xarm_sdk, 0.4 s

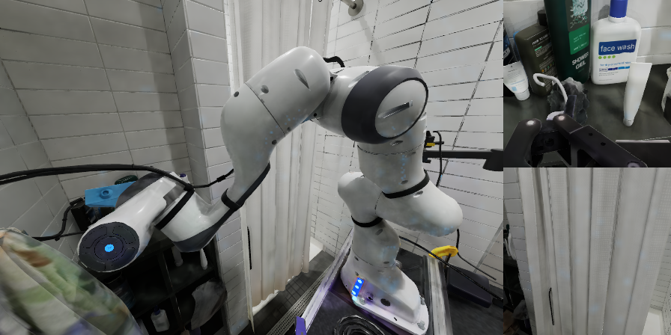R 561 469 272, 89 -24 -39, -27 -96 -3, 85. Camera -9 530 575, 67 -67 -33, -71 -70 -4
arm.set_servo_cartesian([561.0, 469.0, 272.3, -175.3, -67.2, -20.1])
arm.set_gripper_position(823)

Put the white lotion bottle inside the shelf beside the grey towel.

arm.set_servo_cartesian([548.6, 407.4, 317.1, -180.3, -61.5, -32.2])
arm.set_gripper_position(760)
